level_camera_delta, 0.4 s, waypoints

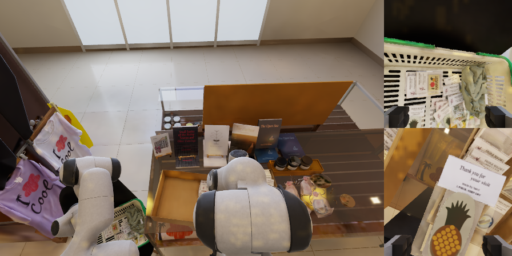R 215 946 383, 11 96 -27, 87 3 49, 70. L -576 1273 356, 34 89 31, 80 -44 40, 76. Camera 1087, -1 75 66, 100 1 0

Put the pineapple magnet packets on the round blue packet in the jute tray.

R601510494492505493496 L500500500500500500502
